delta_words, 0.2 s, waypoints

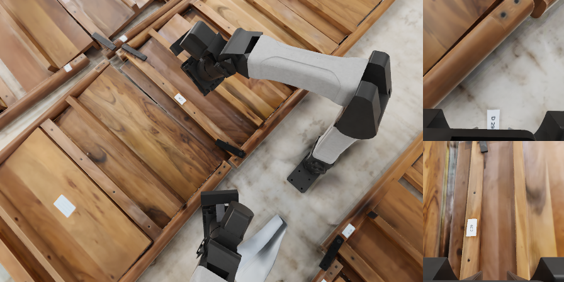R -21 612 347, -39 85 36, 68 0 73, 33. L 21 723 -51, -3 92 39, 100 0 6, 41. Camera 753, 0 96 28, 100 1 0

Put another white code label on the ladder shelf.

R right 0 open 1 L left 1 down 8 away 10 tipaway 1 close 1
